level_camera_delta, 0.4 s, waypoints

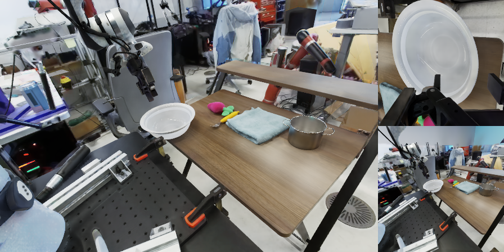R -192 308 710, 33 82 -46, -48 57 67, 64. Camera 427, -8 55 83, 99 14 0

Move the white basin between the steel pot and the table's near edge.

R511570485500501500499
